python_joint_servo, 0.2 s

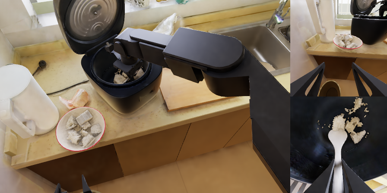R joints -87 -2 115 -34 -106 2 74, 614 -18 166, 2 -5 -100, 60 -80 5, 16. L joints -28 1 10 119 4 -5 -15, 307 253 89, 97 7 -24, 7 -100 0, 70. Camera 113 71 773, 54 -15 -83, -27 -96 0
right.servo_j([-1.512, -0.042, 2.004, -0.595, -1.844, 0.028, 1.299])
right.gripper.move(0.016)
left.servo_j([-0.496, 0.011, 0.174, 2.076, 0.071, -0.087, -0.260])
left.gripper.move(0.070)

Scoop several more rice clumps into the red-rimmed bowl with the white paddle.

right.servo_j([-1.510, -0.033, 2.006, -0.599, -1.829, 0.053, 1.254])
right.gripper.move(0.000)
